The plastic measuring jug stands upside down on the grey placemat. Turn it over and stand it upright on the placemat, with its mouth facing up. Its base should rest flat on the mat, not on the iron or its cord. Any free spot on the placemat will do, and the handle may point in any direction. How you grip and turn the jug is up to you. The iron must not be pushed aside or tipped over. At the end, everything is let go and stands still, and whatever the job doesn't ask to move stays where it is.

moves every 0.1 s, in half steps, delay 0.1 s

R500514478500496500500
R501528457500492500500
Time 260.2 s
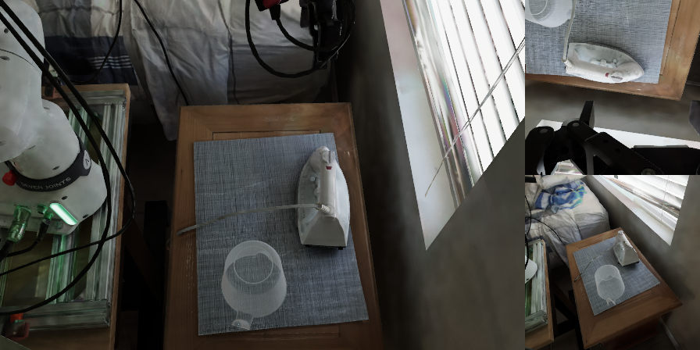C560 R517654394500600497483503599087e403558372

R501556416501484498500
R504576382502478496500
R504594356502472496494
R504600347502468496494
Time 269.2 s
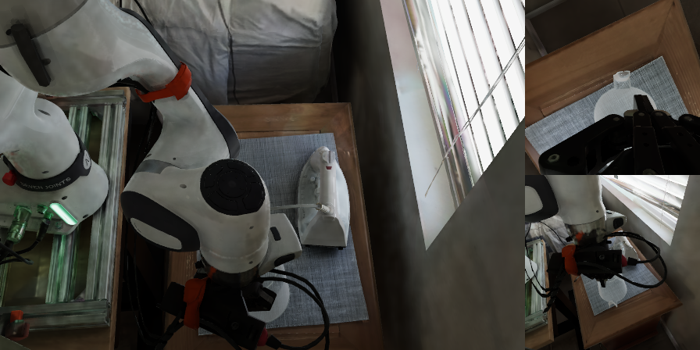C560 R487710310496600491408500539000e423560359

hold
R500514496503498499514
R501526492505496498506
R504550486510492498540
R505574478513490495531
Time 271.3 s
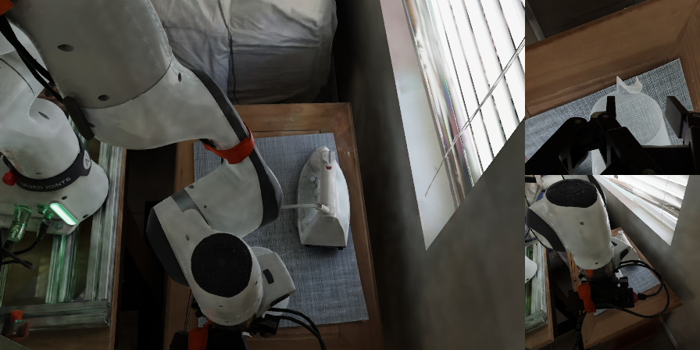C560 R488726307501600506405499531050e442568351

R499496502
R499496502
R499496502
R499496502
R499496502
R499496502
R499496502
R498522504
R500548504500498500500
R500576504
R497600503
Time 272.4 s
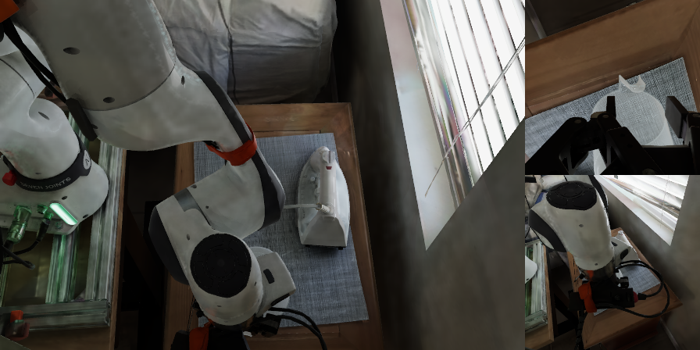C560 R488729308502600506405500530050e444570350

R498592499
R502576496
R505550493
R508528492
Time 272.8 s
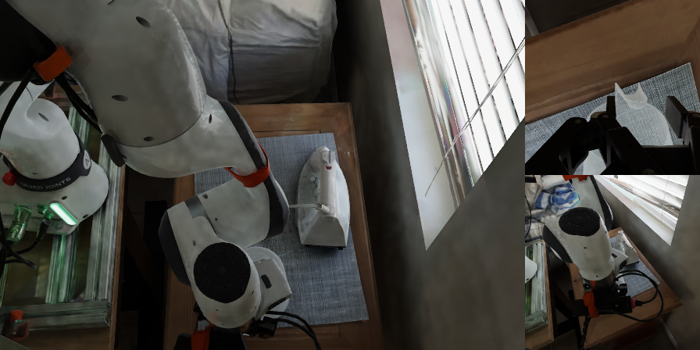C560 R487739309501600506405499530050e450575345

R508514492
R505508493
R503508497500500500460
R501508498500500500460
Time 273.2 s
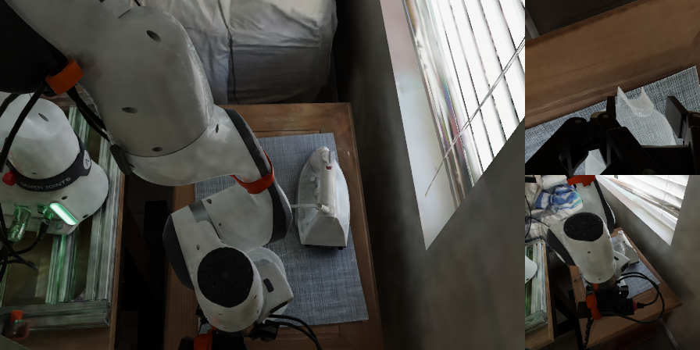C560 R488740308501600505405499530047e452577344

R501510498500500500460
R501508498500500500463
R501506498500500500473
R501504498500500500479
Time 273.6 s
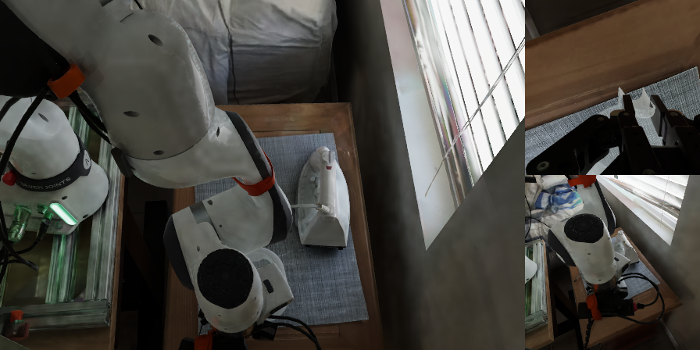C560 R488741308501600506405499530021e452577343

R501504498500500500479
R501504498500500500479
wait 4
R500494500
R500484500
R502472501
R499462502
R499462502
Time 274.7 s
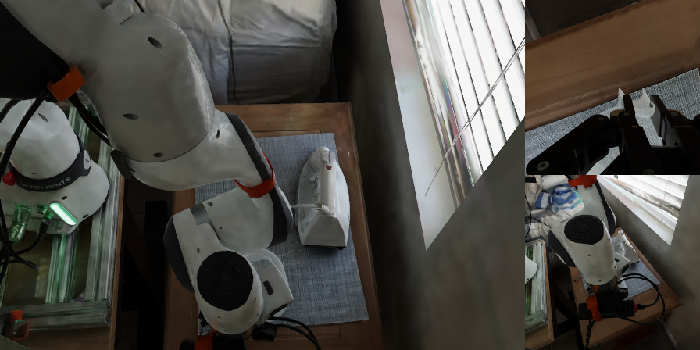C560 R488741307501600505405500530021e452577343

R498464506
R496466509
R493468510
R493470510
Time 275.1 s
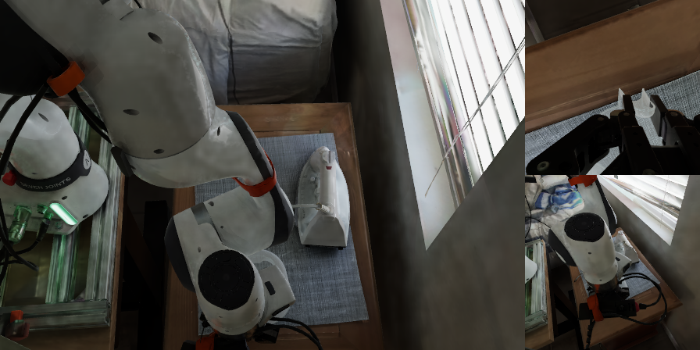C560 R489740306502600504404500529021e452576344

R493472512
R495476513
R495482511
R495492507
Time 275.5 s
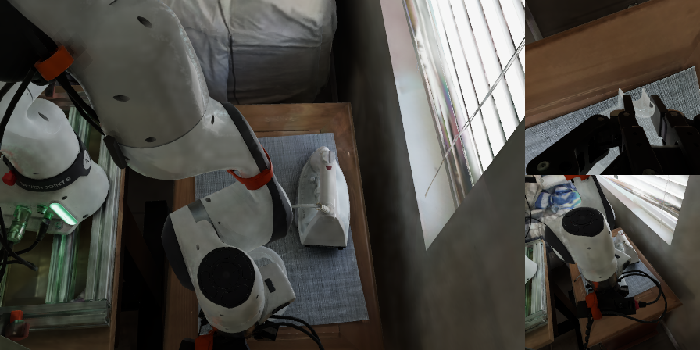C560 R488736307501600506404499530021e450574346

R497498501
R499504497
R502506496
R503506497
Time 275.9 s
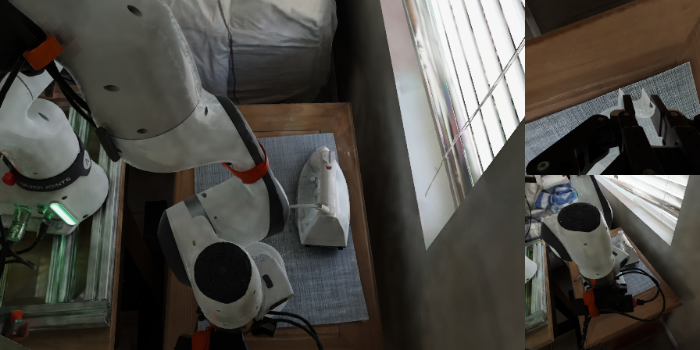C560 R488736308501600506405499530021e449573347

R503506497
R503506497
R503506497
R503506497
R503506497
R503506497
R503506497
R503504497
R503502497
hold
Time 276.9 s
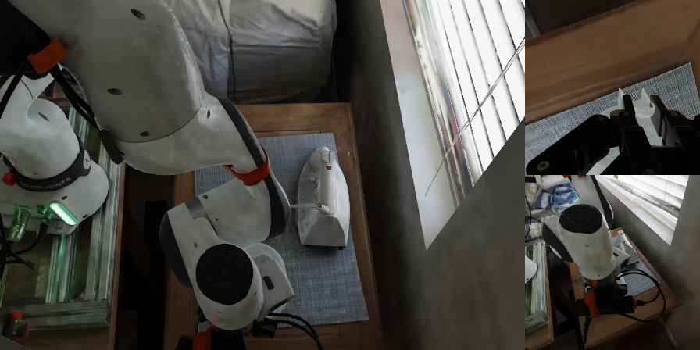C560 R488736308501600506405499530021e449574346

hold
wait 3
R497482501497500501490
R497464501
R497428503490502502490
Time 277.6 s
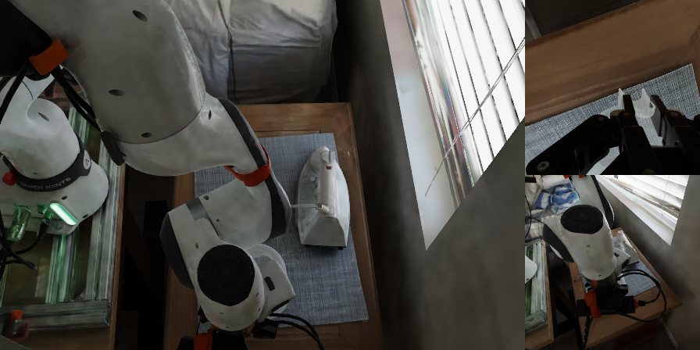C560 R488736307500600505404499530021e448573348

R494394508488506503490
R490372518486508503490
R488364529488508502490
R482366538488510502490
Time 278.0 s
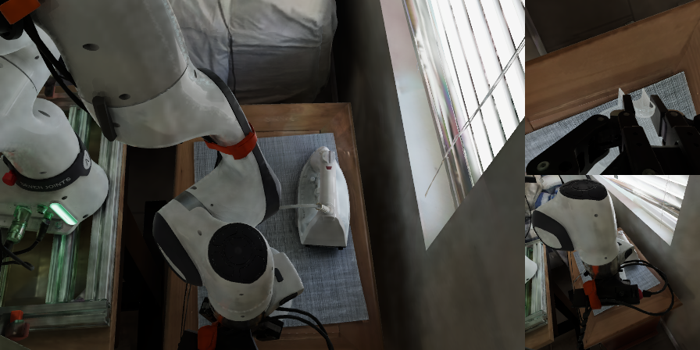C560 R489723304497600495405498531021e440567354

R478372541486510503490
R474368546481512503490
R474364550479514504490
R471362559474514506490
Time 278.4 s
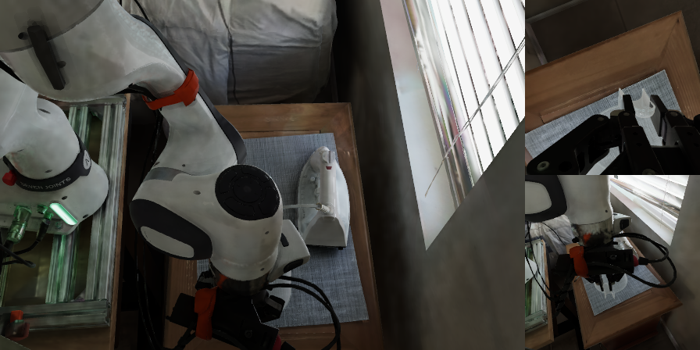C560 R487705307491598485407497535021e421560360

R469362569470514509490
R464370580463516510490
R457378586457516514490
R454394598453516519490
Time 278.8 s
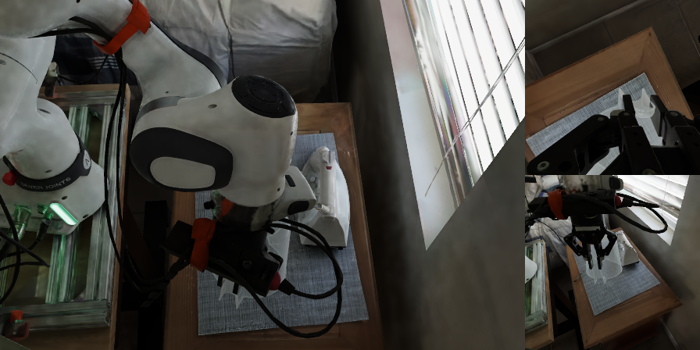C560 R484686316482593469410497543021e403558365

R454410609449516522490
R464430621449516524490
R473444630447516528490
R489458639449518528490
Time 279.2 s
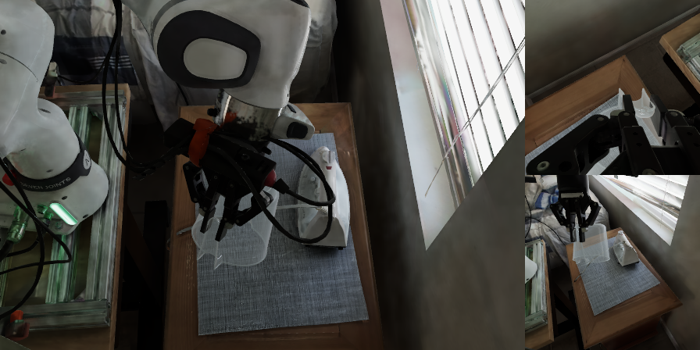C560 R478674332469579447413500550021e398558372

R501470646452518532490
R518484651455518535490
R528496653458520537490
R540510656459520539490
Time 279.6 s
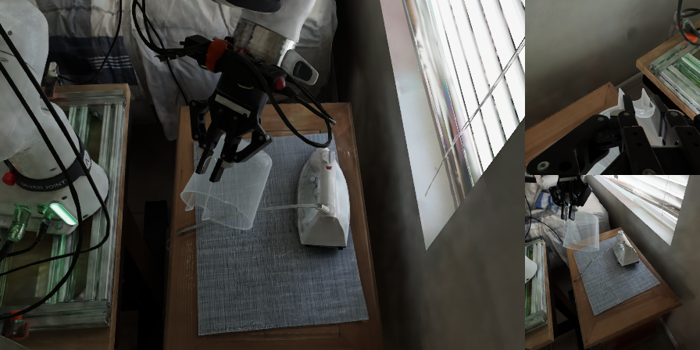C560 R478667352457558431416503555021e414559376

R547522657459520539490
R552540654461520540490
R554556653462520538490
R553578646462518538490
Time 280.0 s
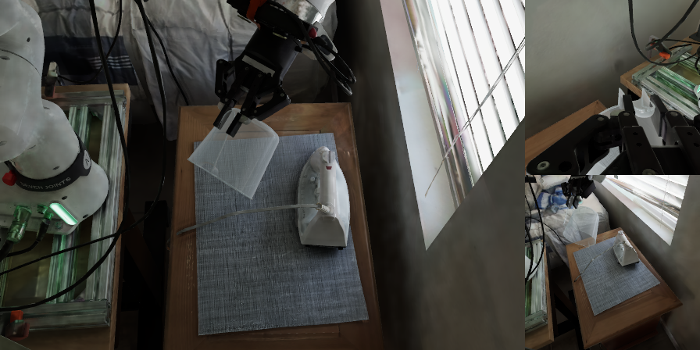C560 R484669372445536424420502559021e443569383

R554590640463516536490e694690600
R548610627465514535490e664710604
R546622617466514533490
R537638596468512530490
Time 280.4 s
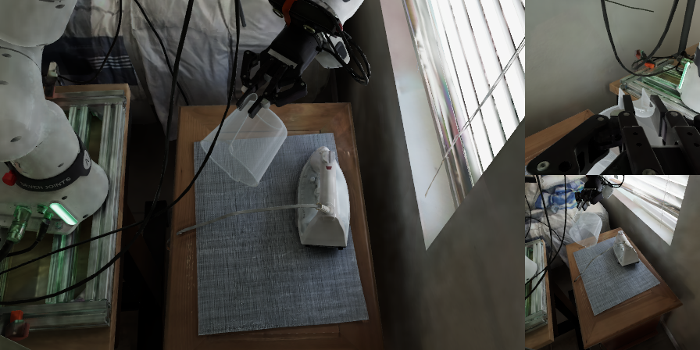C560 R492683388439514422421500562021e467592394

R531648580469512528490
R521654559475510522490
R514654543480508516490
R511622531487506510490
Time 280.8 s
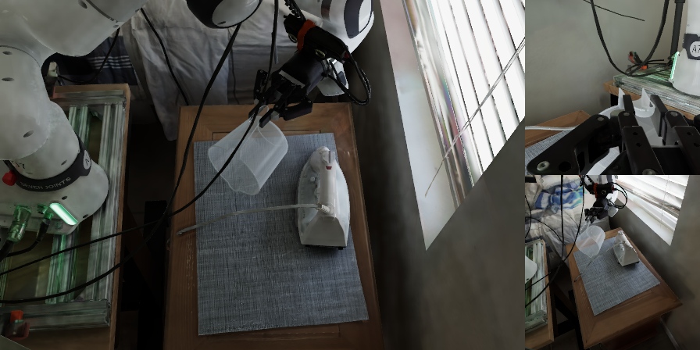C560 R494703395437499423423499563021e478617404

R510588524491506505490
R510550522495504502490
R509524519
R507506518
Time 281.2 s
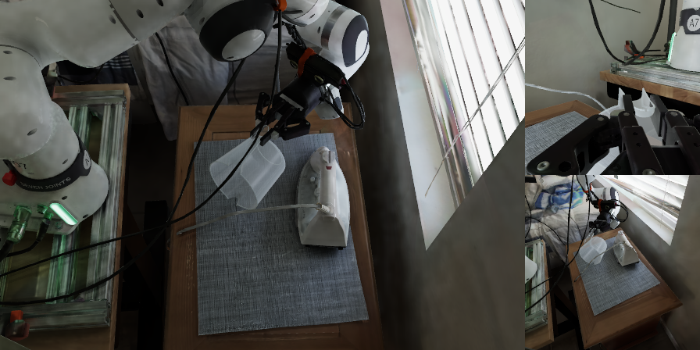C560 R495718396435494424424500565021e480636407

R506500518
R503500514
R501500513
R497500512
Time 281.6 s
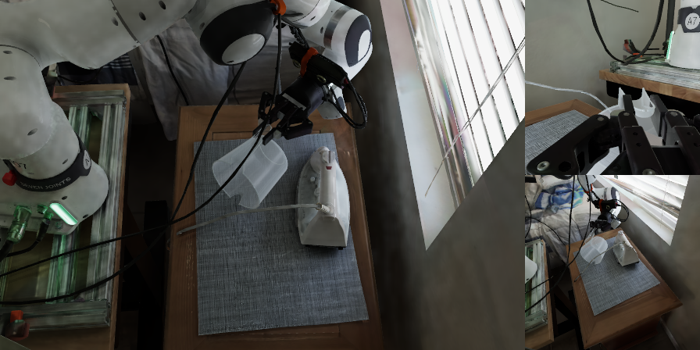C560 R496718397435495425424501566021e480638408

R497500512
R496500509498500504525
R497500507500500504525
R498500504500502504525
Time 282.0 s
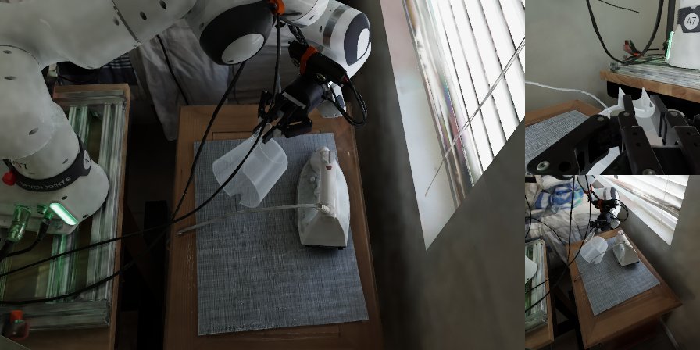C560 R496718398435494424424501565029e479639409

R499500502503502503517
R500500500503502503507
hold
hold
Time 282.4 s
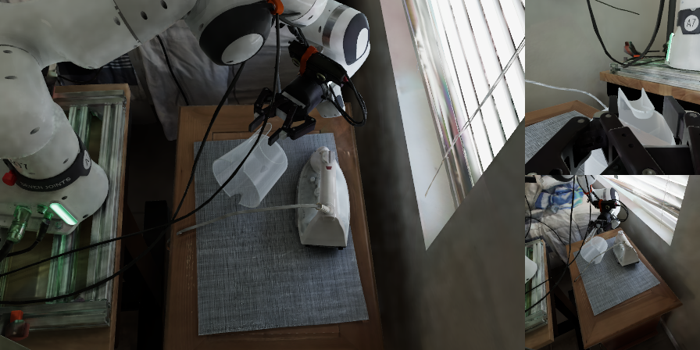C560 R496718399435493424424500565046e479640409

hold
hold
hold
hold
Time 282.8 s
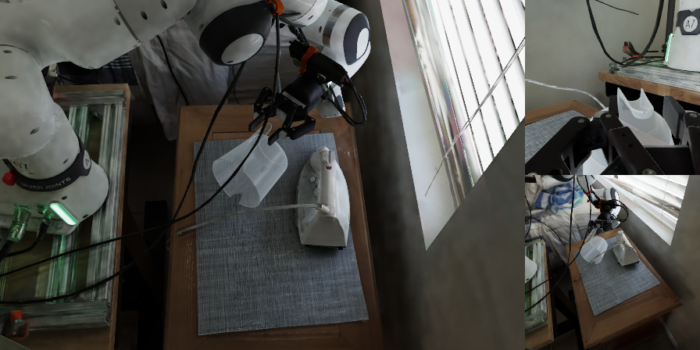C560 R496718399435493424424499565046e479640409

hold
R498496499504500495522
R498494499510500491522
R498492499521500481523
R499490497531500472514
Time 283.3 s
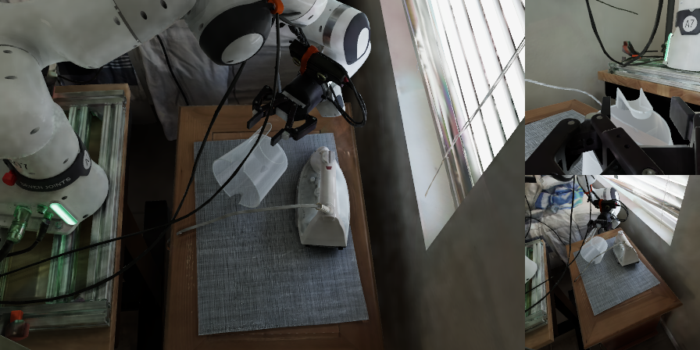C560 R496719399435496424424499565067e479636408

R492492492543500460500
R484494487550500454500
R474496480554502449500
R463498474555502447500
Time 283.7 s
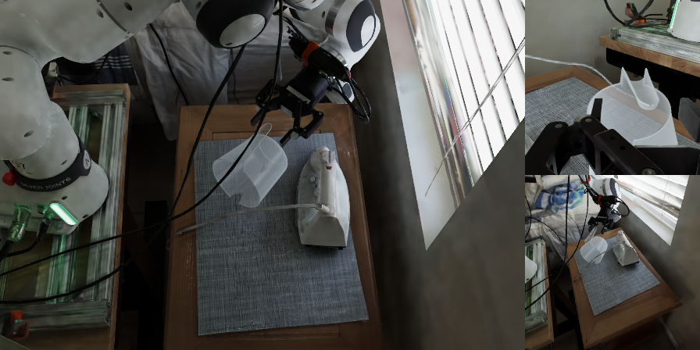C560 R499721400436525427424497565072e479619402

R456498471555500447500
R450498470553500446500
R449496472553500446500
R450494474554500445500
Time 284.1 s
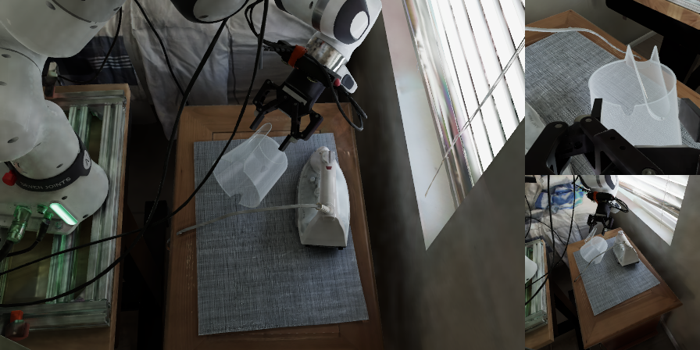C560 R498724397445558440424496565072e472596390

R453492478554500445500
R455488479553500446500
R459484483552498448500
R462482486554498449500
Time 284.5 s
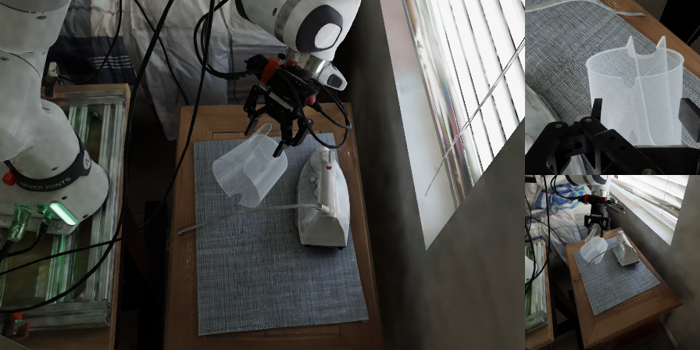C560 R496726396462584460425498566072e459578380

R466478492554496449500
R472476495554496449500
R474474495552496450500
R476474496550496449500
